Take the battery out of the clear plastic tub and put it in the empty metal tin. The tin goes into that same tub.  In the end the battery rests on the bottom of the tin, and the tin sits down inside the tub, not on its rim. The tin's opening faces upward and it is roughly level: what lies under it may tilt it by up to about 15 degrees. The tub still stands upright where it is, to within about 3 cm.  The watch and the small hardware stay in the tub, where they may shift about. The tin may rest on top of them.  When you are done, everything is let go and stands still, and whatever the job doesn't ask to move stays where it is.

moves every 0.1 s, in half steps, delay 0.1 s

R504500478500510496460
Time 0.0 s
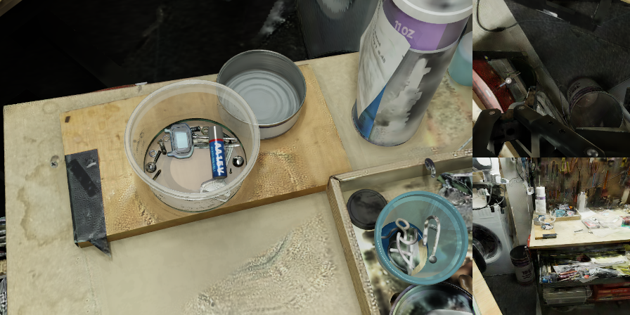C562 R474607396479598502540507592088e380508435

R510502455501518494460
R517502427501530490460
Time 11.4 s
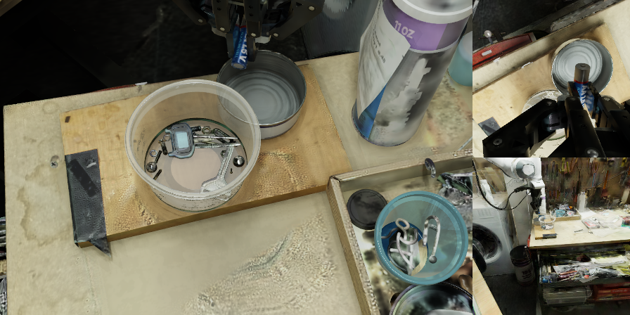C562 R503614338504600502596497472014e408516407

R515496491495508508490
R511496487495506506490
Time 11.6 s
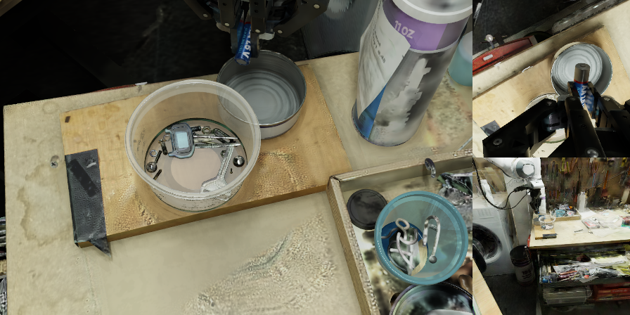C562 R504615339502600502596499471014e409516407

R507496485495504506490
R507494485496504504490
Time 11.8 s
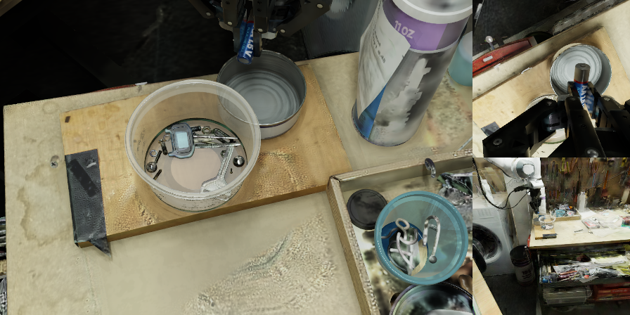C562 R504615339502600502595499470014e409516407

R507494485496504504490
R507496487
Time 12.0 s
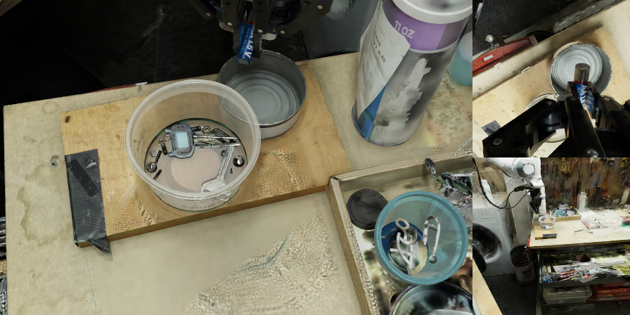C562 R504614339501600502595500469014e410516407

R507498493
R504500496
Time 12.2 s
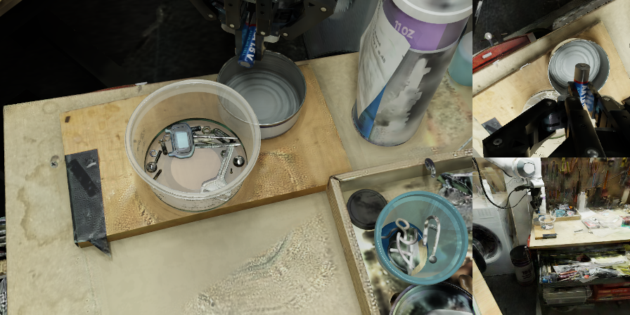C562 R504614338500600501595500468014e410517406

hold
hold
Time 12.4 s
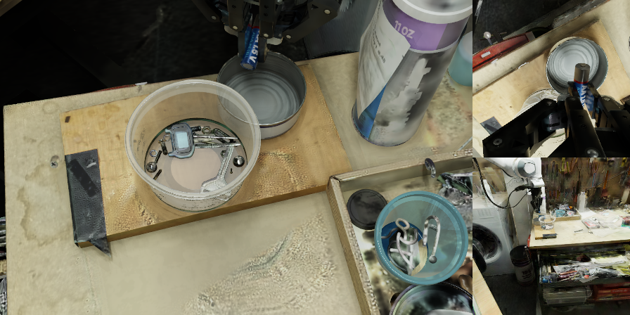C562 R505614337500600500595500468014e411517406

hold
hold
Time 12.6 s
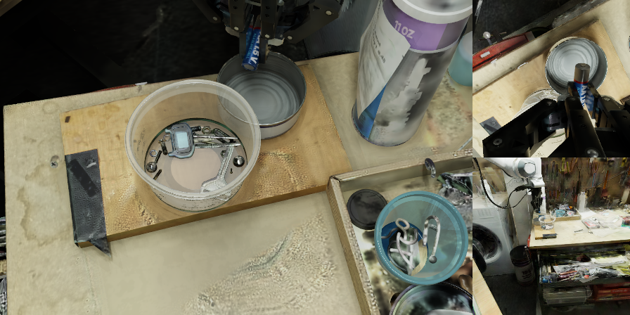C562 R505614337500600500595500468014e411517406

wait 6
R498524502
R498550502
R498572502
R502582498
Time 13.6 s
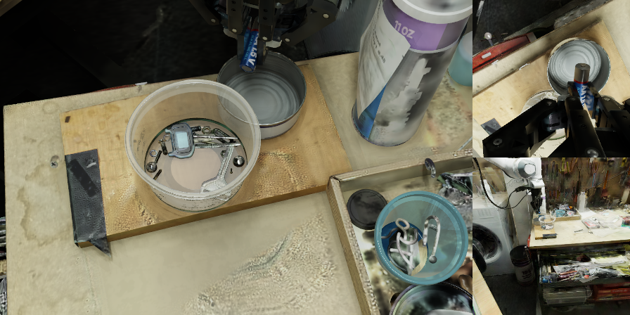C562 R505616338499600501595501468014e411518405

R506578497
R506564497
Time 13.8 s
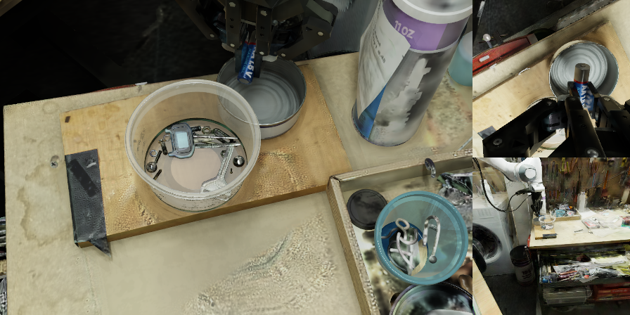C562 R504622338498600502595502468014e413519405

R506548497
R506538497
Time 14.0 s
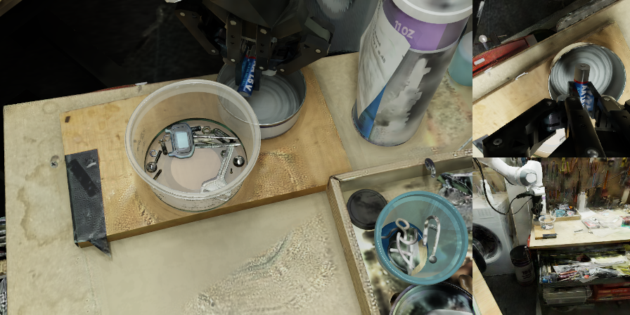C562 R504627338498600502595503468014e414519403

R506530497
R504528498
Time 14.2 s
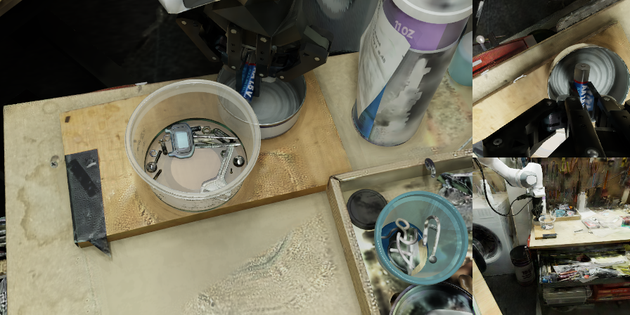C562 R504629338498600502595502468014e415520403

R504528498
R504530498
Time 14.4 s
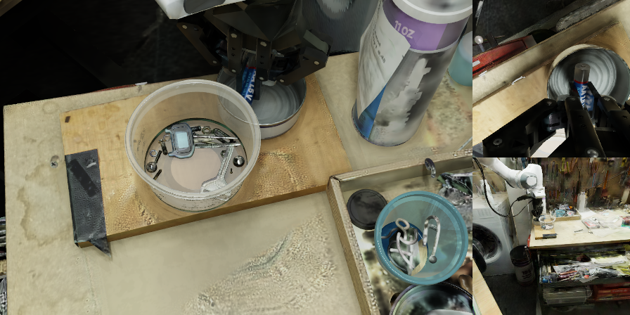C562 R504630338498600502595502468014e415520403

R504530498
R504526496
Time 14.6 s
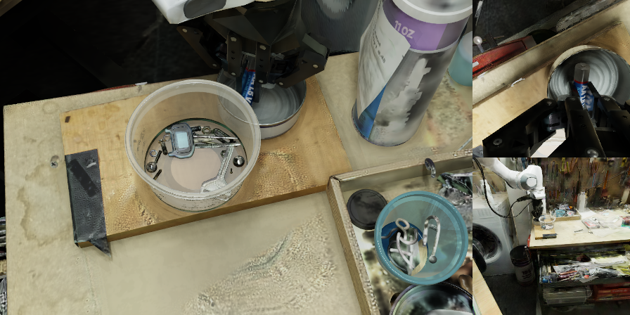C562 R504632338498600502595502468014e415521402

R504520496
R504514496
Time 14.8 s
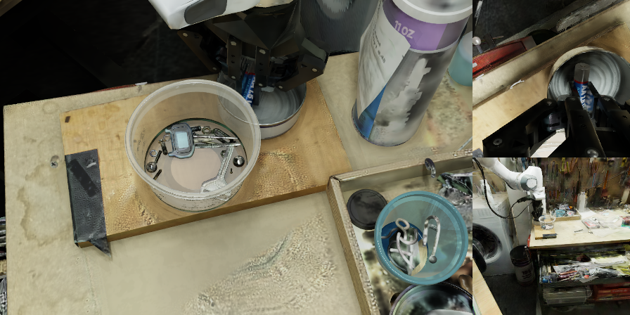C562 R504633338498600502595502468014e416521402

R504510496
R504508496
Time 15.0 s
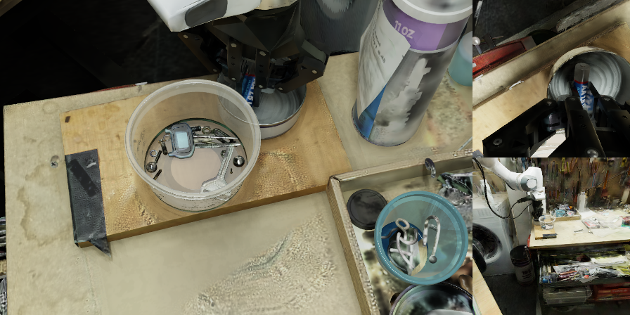C562 R505633338498600502595502468014e416521402

R502508498
R500506500
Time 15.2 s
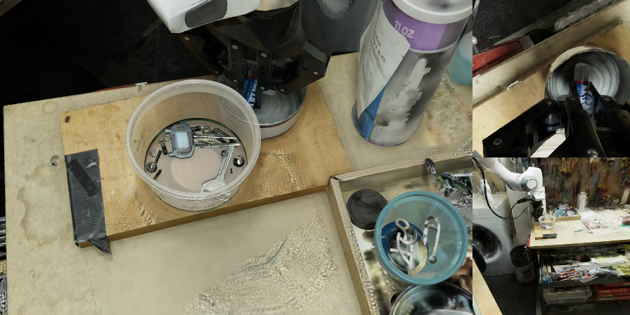C562 R505634337500600501595501468014e416521402

hold
hold
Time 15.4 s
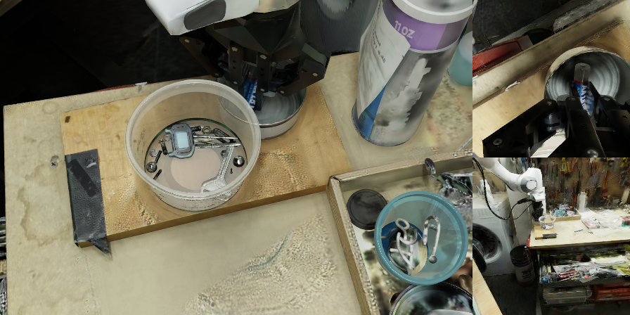C562 R505634337500600501595500468014e416521402

hold
hold
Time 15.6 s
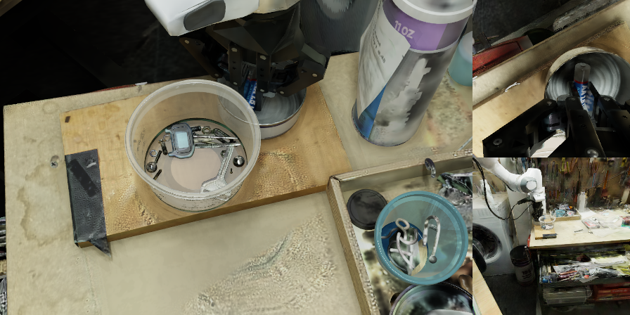C562 R505635337500600500595500468014e416521402

hold
R500498500500500500514
R500498500500500500508
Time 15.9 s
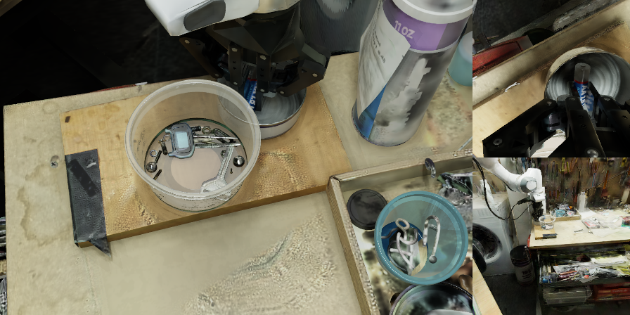C562 R505635337500600500595500468014e416521402

R500498500500500500508
hold
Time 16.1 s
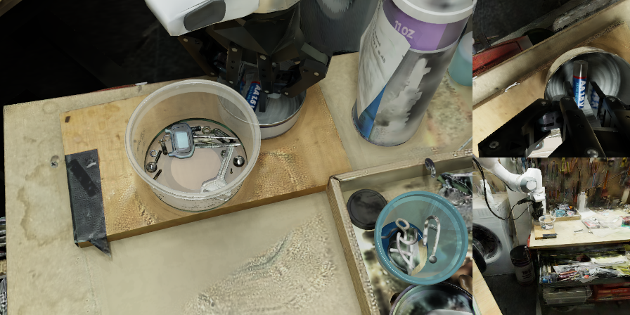C562 R505635337500600500595500468022e416521402

hold
hold
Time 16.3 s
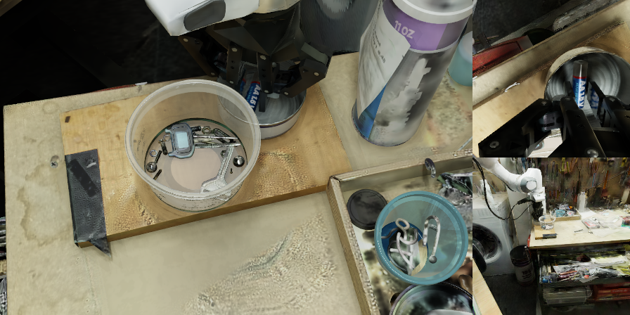C562 R505634337500600500595500468022e416521402

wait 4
R498468500
R498438500
R479438510
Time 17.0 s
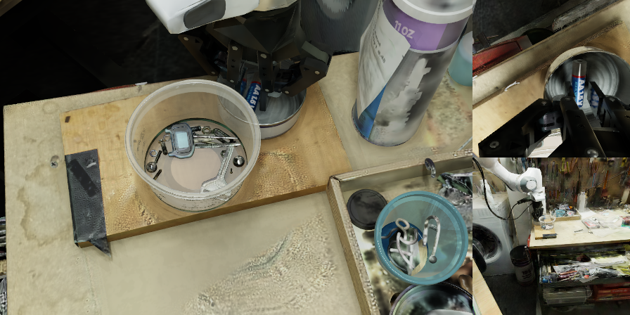C562 R505633337501600500595499468022e415520403

R462450519
R449472526
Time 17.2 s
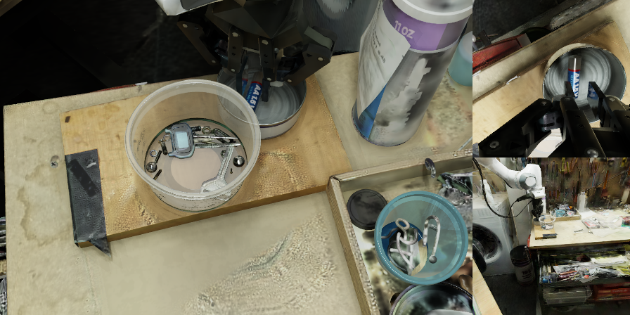C562 R505628337502600499595498468022e413519404

R446490525
R454510520
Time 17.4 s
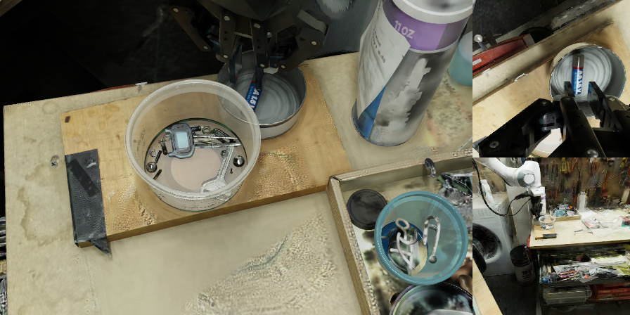C562 R503626339502600499595498468022e411517406

R465518513
R477524508
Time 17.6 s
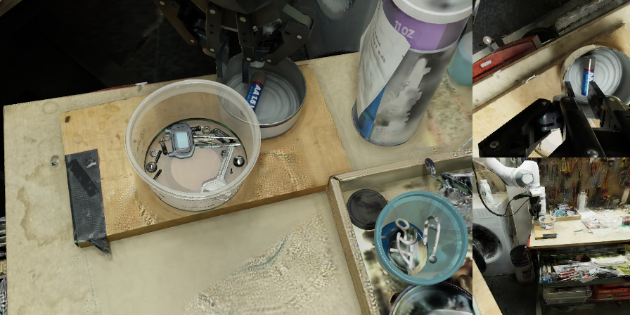C562 R500626340501600500595499468022e410516407

R484526503
R490524501
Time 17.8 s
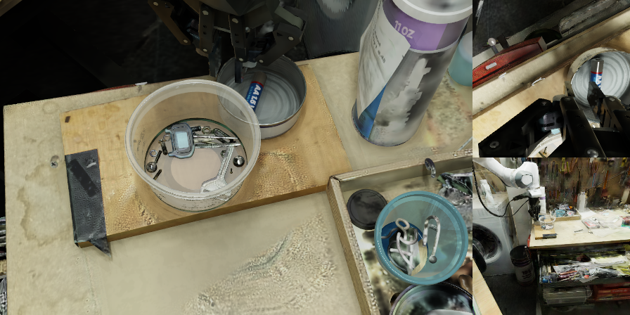C562 R499627341500600500595500468022e409516407

R492524499
R494524497
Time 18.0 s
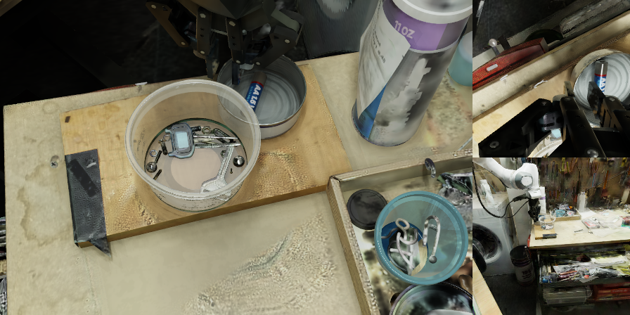C562 R498629341500600500595500468022e409516407

R494520495
R496516496
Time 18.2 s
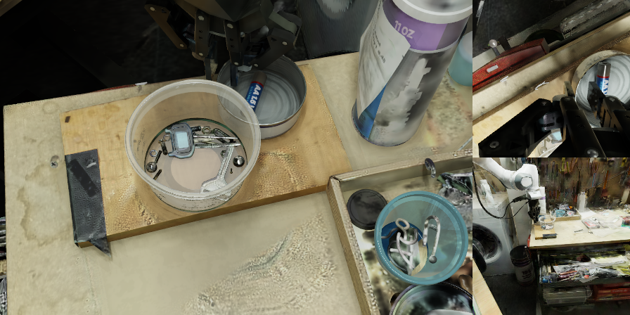C562 R498630342500600500595500468022e409516407

R499512494
R499510494
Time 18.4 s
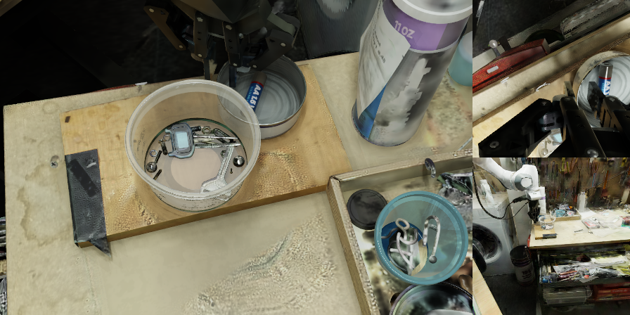C562 R498630342500600500595500468022e409516407

R499510494
R499510494
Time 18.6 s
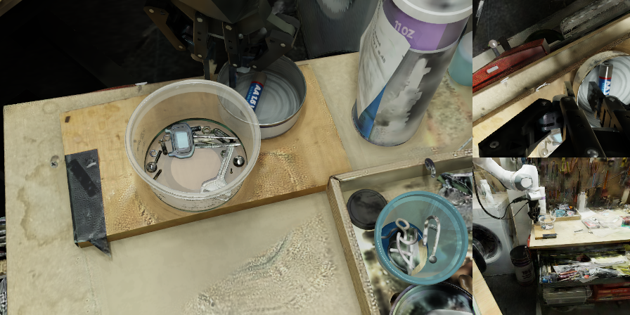C562 R498630342500600500595500468022e409516407

R500508496
R500506496
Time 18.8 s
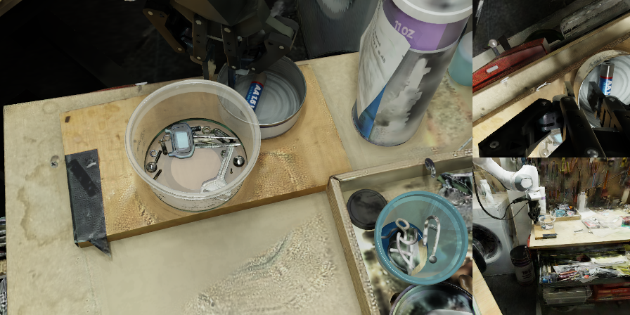C562 R498631341500600500595500468022e409516407

hold
hold
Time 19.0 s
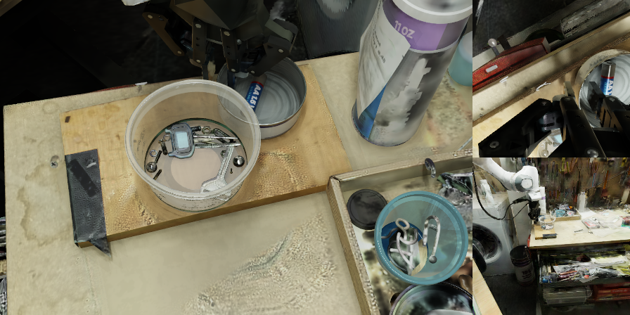C562 R497631341500600500595500468022e410517407

hold
R504498500
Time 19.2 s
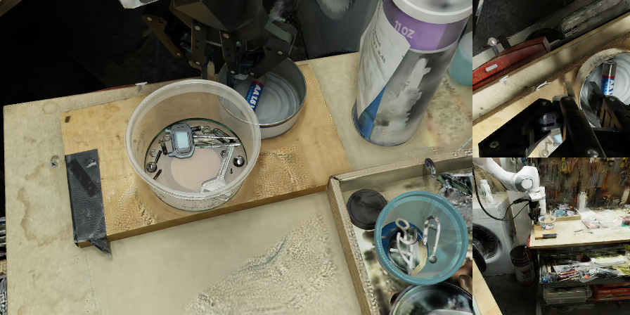C562 R497632341500600500595500468022e410517406

R504498502
R504498502
R504498502
R504498502
R504498502
R504498502
R504498500500500500479
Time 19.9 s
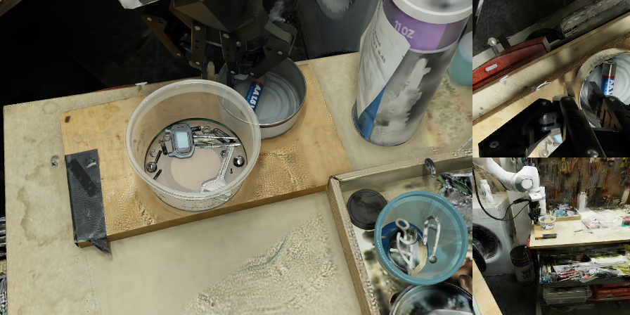C562 R497632341500600500595500468022e410517406

R502498500500500500479
R502498502500500500482
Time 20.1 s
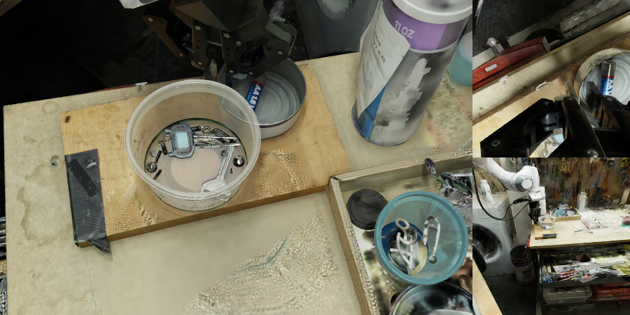C562 R497631341500600500595500468013e410517406

R500500502500500500492
hold
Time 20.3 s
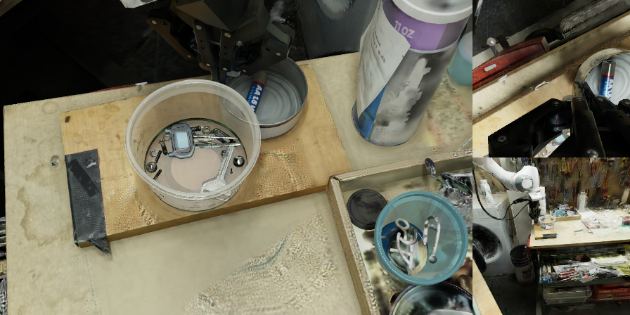C562 R498631341500600500595500468004e410517406

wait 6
R507482509
R513462517
R513430517
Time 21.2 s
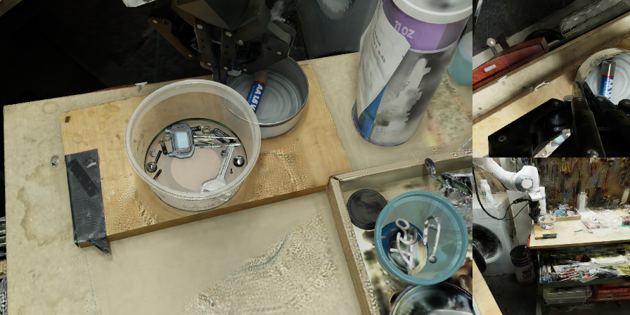C562 R498631341500600500595500469004e410517407

R509402517
R499370512
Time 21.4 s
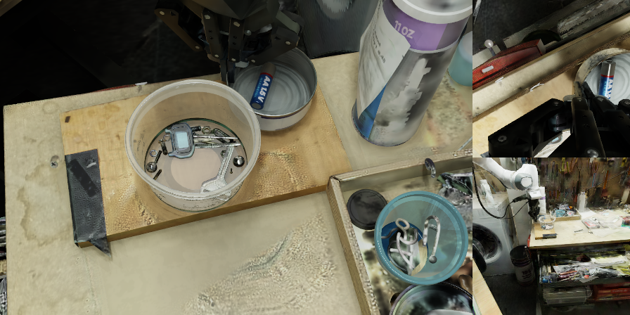C562 R500628342501600500595499470004e409516407

R493350507
R473378484
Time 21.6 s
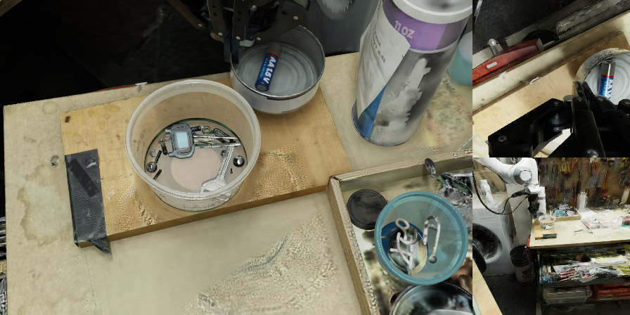C562 R501619342501600500595499470004e407515409

R453414460
R443454445
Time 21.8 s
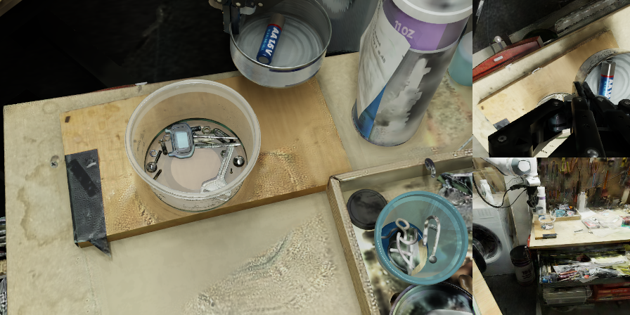C562 R500609342502600499595498469004e404514411

R436486434
R439500436
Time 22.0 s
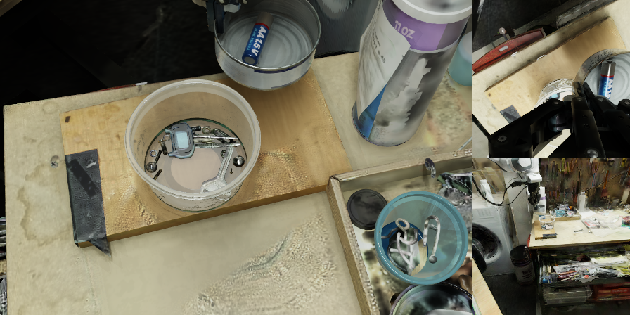C562 R496606337502600499595498468004e403513411

R447504447
R456506456
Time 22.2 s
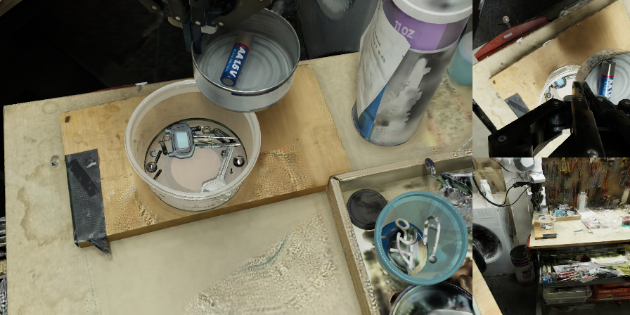C562 R492606332501600499595498468004e402513410

R467506467
R472506473
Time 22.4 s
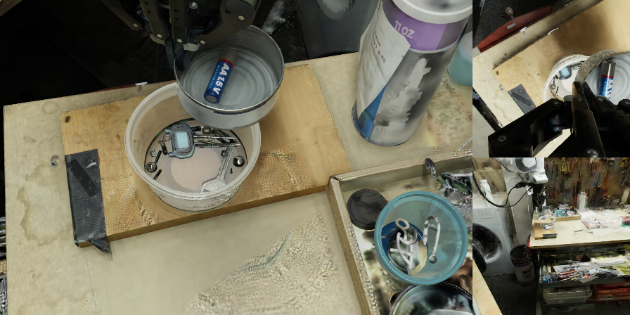C562 R489606329501600499595499468004e402513409

R478504478
R480502478
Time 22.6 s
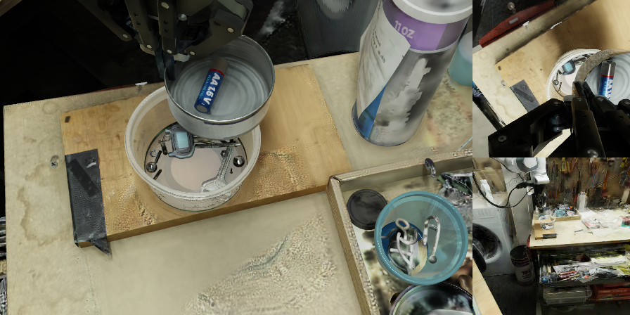C562 R488607327501600499595499468004e402513409

R482502478
R482502478
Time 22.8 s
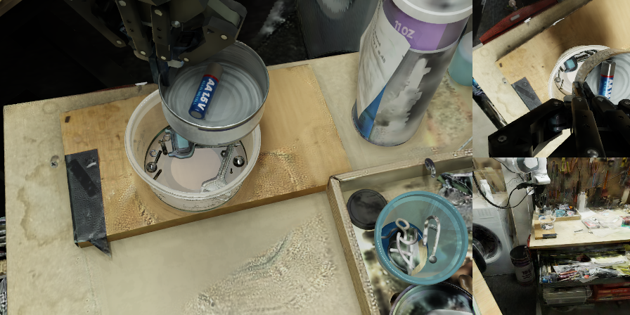C562 R486607326501600499595499468004e402513408

R482502478
R484502478
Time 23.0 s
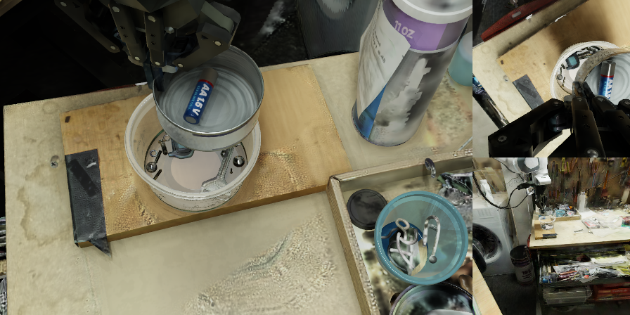C562 R485607325501600500595499468004e402513408

R487500483
R491500487
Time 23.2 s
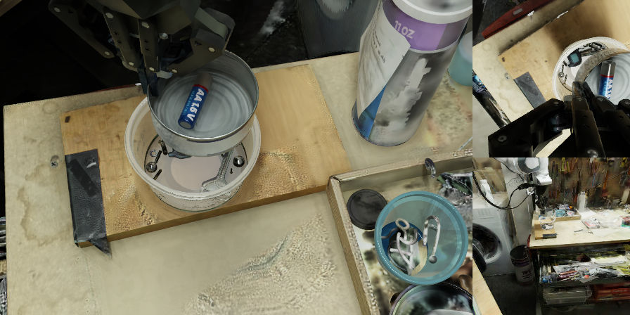C562 R484608324500600500595499468004e402513408

R495498489
R497498492
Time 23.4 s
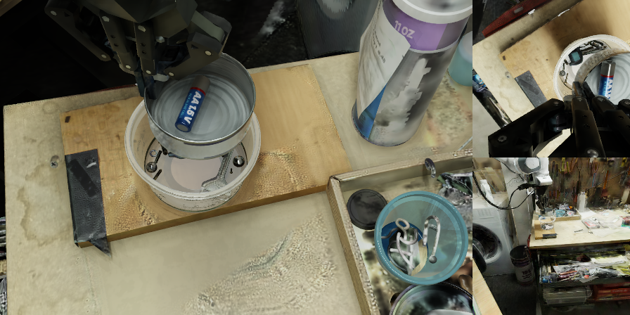C562 R484608324500600500595500468004e402513408

R497498492
R497498492
R497498492
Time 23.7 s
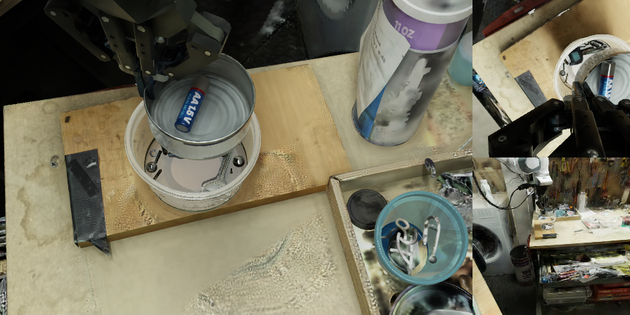C562 R484608324500600500595499468004e402513408

R499498494
hold
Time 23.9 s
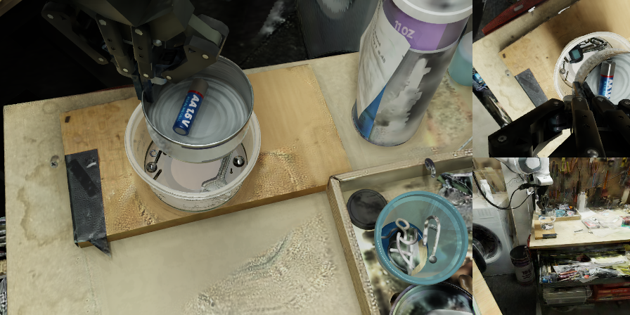C562 R484608323501600500595499468004e402513408

hold
hold
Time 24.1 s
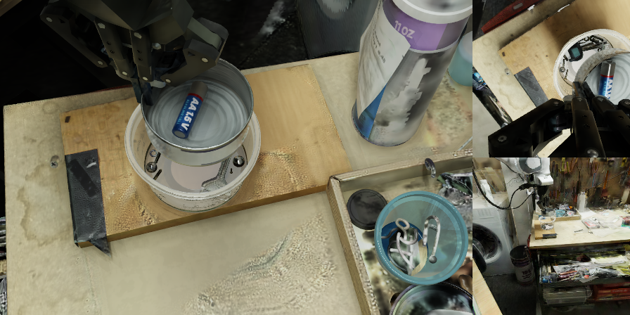C562 R484608322501600500595499468004e402514407

hold
hold
